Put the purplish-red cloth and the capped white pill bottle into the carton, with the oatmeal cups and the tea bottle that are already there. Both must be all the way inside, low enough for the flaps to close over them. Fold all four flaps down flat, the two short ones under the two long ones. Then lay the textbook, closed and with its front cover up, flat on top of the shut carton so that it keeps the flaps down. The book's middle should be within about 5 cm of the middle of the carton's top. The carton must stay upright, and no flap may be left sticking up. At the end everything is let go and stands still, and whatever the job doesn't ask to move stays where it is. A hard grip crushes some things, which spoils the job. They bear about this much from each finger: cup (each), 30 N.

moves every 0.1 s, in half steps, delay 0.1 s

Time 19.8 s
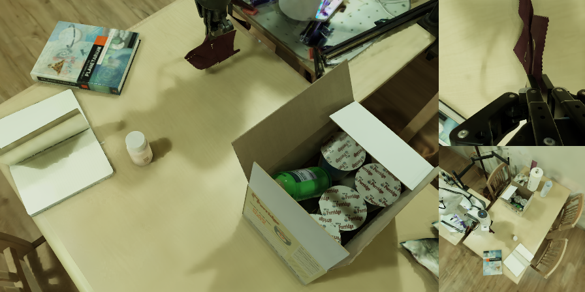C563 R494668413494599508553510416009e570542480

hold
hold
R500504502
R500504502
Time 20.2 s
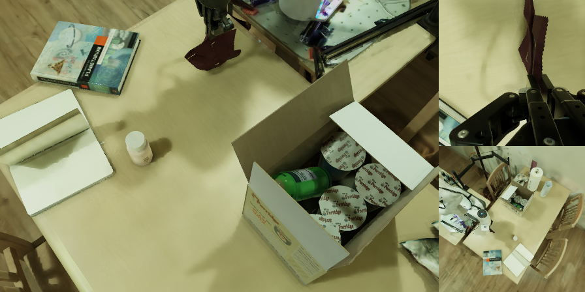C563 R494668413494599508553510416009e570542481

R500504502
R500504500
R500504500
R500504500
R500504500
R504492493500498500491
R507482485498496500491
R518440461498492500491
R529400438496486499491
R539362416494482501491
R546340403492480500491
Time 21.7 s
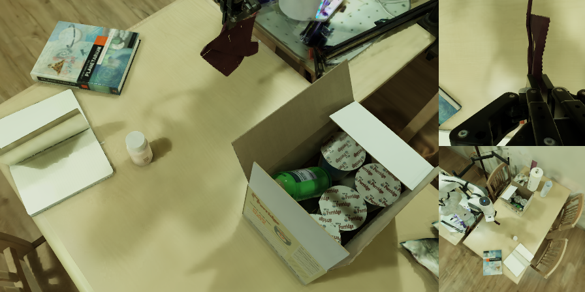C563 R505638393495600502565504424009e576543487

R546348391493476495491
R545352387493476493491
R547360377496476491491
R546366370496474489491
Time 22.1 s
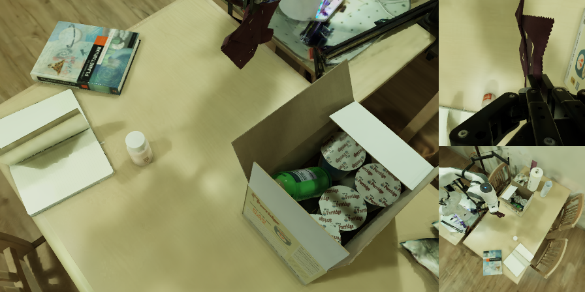C563 R514615378497600496574500432009e575543485

R551382355498472487491
R555394346500470488491
R560428332504466491491
R564454323505464493491
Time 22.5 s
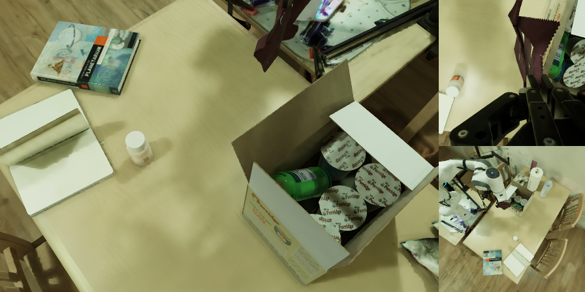C563 R524597360502600493583495444009e567542475

R562500319507464497491
R558532320508464502491
R552570329509466506491
R551592337508468510491
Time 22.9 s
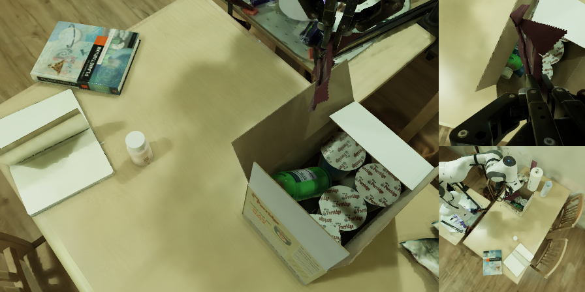C563 R537597337505600496592494462009e557546456

R540606361506474509491
R530612380502480509491
R509614412498488508491
R494614440496494507491
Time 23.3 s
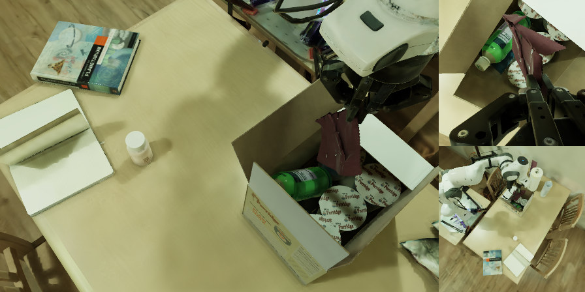C563 R546614320503600502597497476009e552554439

R483634464496498507491
R479654482495500507491
R485664491496502507491
R488664498496502507491
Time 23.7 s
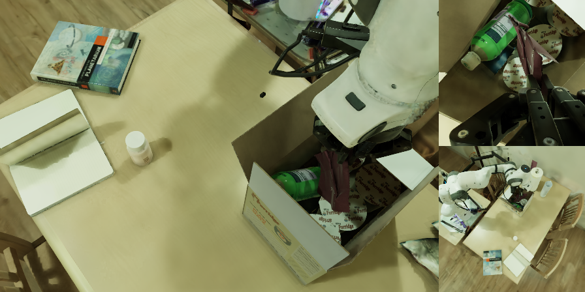C563 R547634314503600502598497478009e550558433

R509644496496502507491
R526624493495504507491
R539608489494504509491
R547602487494504509491
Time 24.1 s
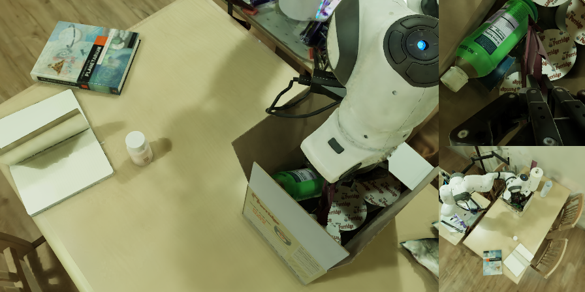C563 R549656314504600502598497479009e548561429

R535600487496504509491
R521602488496506507491
R502584488495506507491
R492566488495506507491
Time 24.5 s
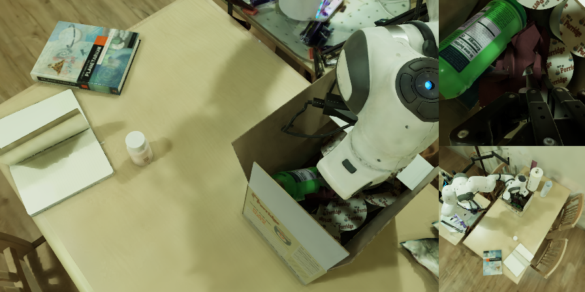C563 R557671314503600503598497480009e549564426

R485540491495506507526
R484524497496504509526
R484518499498504510525
R486516499498504510516
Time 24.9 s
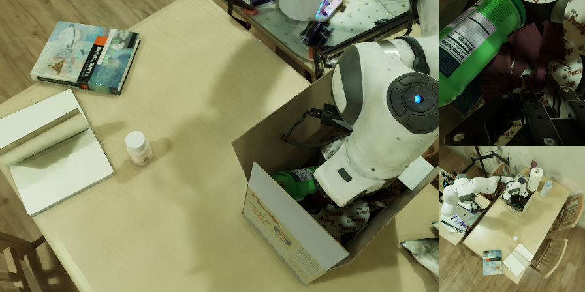C563 R557675313504600501598497479024e549566424

R488516498496504507506
R488512498496504507500
R490510498497504505500
R490508500
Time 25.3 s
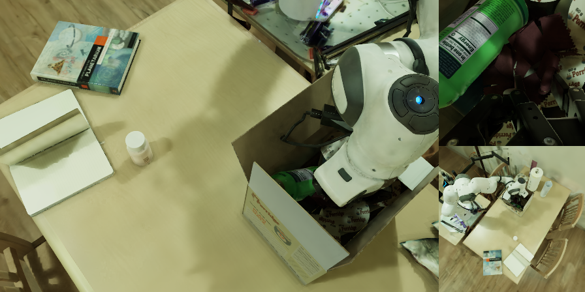C563 R557676313502600501598498478035e549566424

R491506502
R491504502
R493504505
R493504505
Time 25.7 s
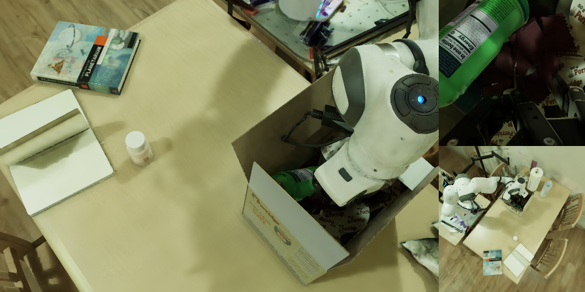C563 R556677312501600499597499477035e549566423

R495504505
R495504505
R495504505
R497502505
R497502505
R497502505
R497502505
R497502505
R497502505
R497502505
R497502505
R497502505
R497502505
R497484505
R497466505
R495420505
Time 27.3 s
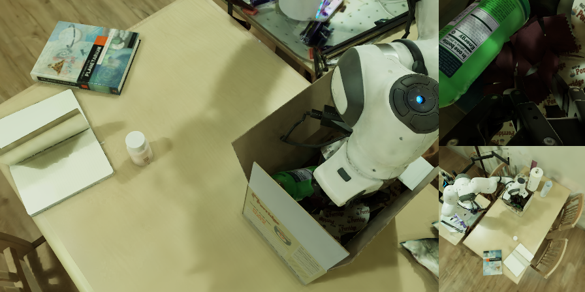C563 R556677312500600499597499477035e549566424

R496374507
R483342515495508505500
R472322519486514507500
R441328539475530513500
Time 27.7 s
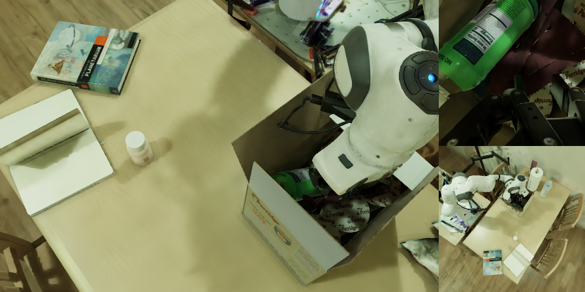C563 R551665313496600498597503475035e550561429

R416344565467542520500
R393368587460552527500
R382386599457556532500
R377406608454558536500
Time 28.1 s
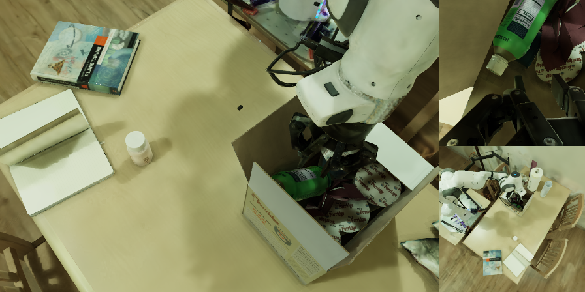C563 R535644319483597486588509454035e554551444

R376418612454556538500
R372444611456554536519
R370466611459552533519
R372508599464546526533
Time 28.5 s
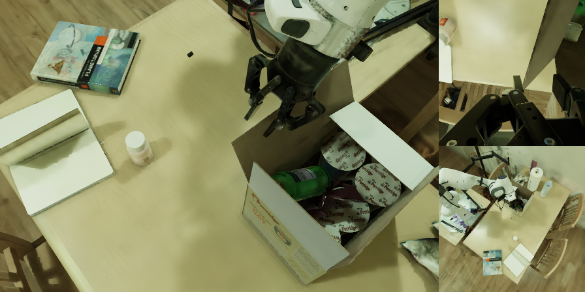C563 R512635334457587475568513428043e559544461

R375540587467540520524
R385576567473534515528
R392602550478530510518
R402622530480526506511
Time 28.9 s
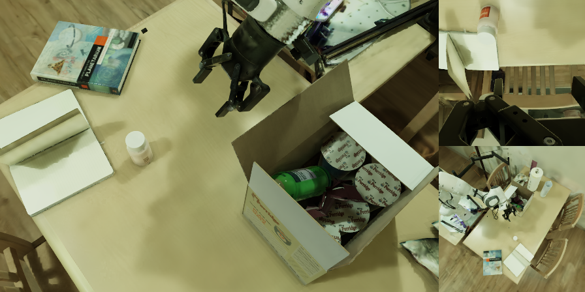C563 R490643350441576475549510414079e558543466

R406636510483522503500
R409644496484522501500
R409646484484520501500
R416626471483518503500
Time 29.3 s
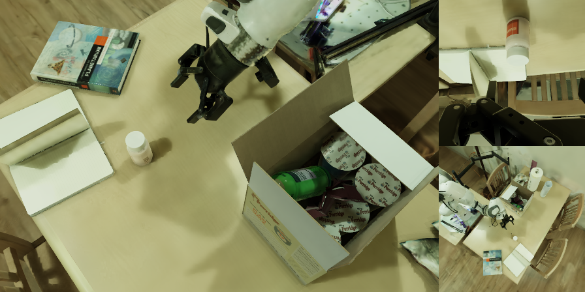C563 R476665360435573479538507408086e549546457

R422610462485516503500
R438576455487512504500
R450548453489510506500
R465516452491506506500
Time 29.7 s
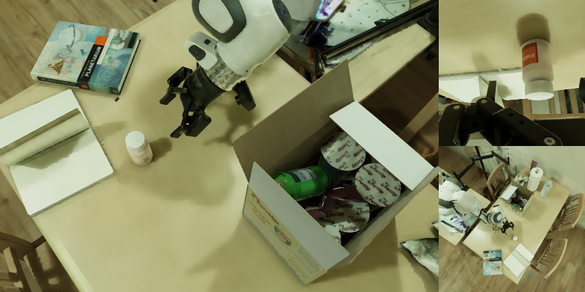C563 R467684362433572481531503405086e538553447

R474494454491504506500
R482482456493502505500
R484476458493502505500
R485476460493502505500
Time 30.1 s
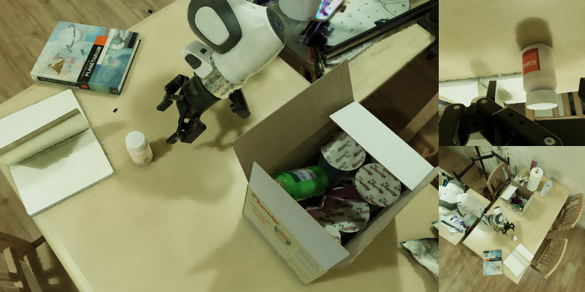C563 R465688361433571481529502404086e535556443

R487478463493500505500
R492484468495500503500
R496492477
R498500487
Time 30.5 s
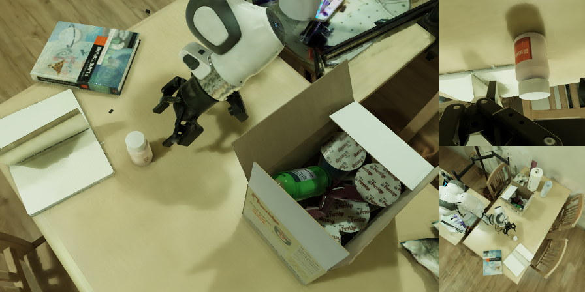C563 R464685357431570479529500404086e535556443

R498504498
R499504504
R499502506
R501498504
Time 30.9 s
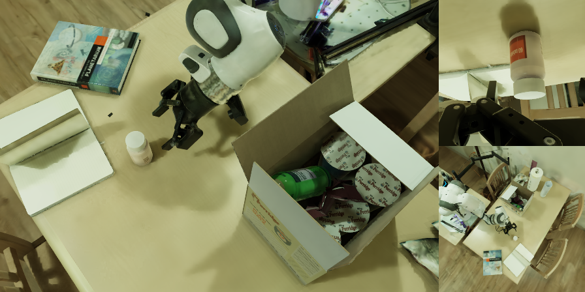C563 R463685356431569479529500404086e534557442

R502498502
R504498501
R504498503
R504498503
R502498502
R502498502
R492508500
R482518496
R459540490
R437562479
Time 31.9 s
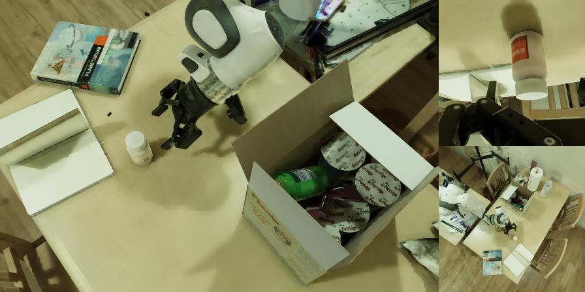C563 R463686356431570479529500404086e533558442

R424576473
R419584468
R435574469
R451560470
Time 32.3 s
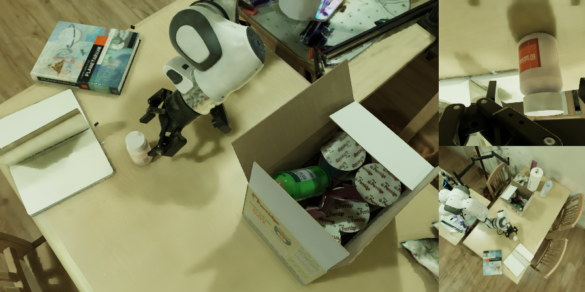C563 R454693355431570481528501404086e527563438

R471538474496496499460
R484520478496496499460
R491510484496496499460
R494506489498496500460
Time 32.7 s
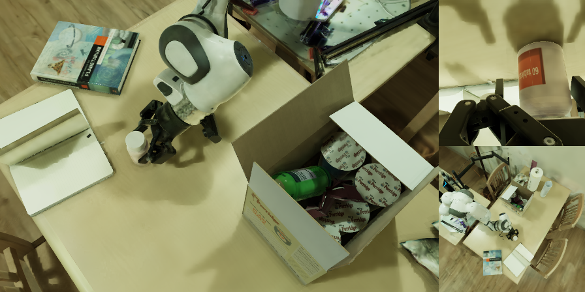C563 R449699353431570481528501404068e523568435

R496506491498496500460
R495506493498496500460
R495506493498498500460
R497506495498498500460
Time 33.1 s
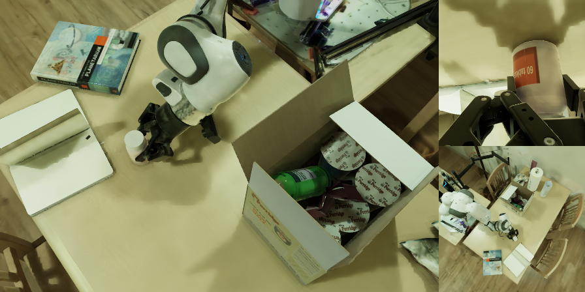C563 R449699352431570480529500404051e523569434

R499508496500500500460
R502508498
R504508499
R504508501
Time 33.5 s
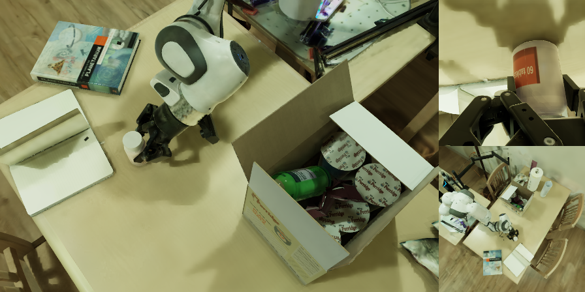C563 R448699351431569479529500404051e522569434

R504508501
R504506501
R504506501
R504506501
R504506501
R504506501
R504506501
R504506503
R504506503
R504506503
R504506503
R504506503
R504506503
R504506503
R504490503
R505474503
R524436503500500498490
